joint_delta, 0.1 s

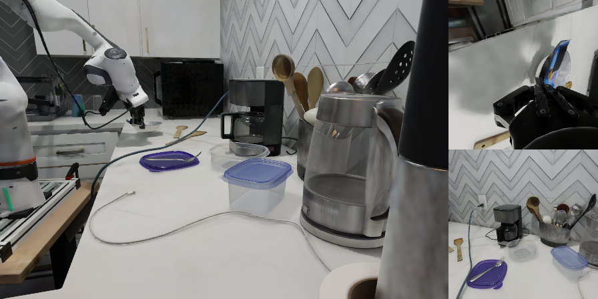R joints 23 -21 13 -158 64 149 -8, 347 296 53, 11 56 -82, 14 81 57, 2. Camera 564 -936 272, 10 96 -26, 99 -11 1

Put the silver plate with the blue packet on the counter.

R514540499500561532445498
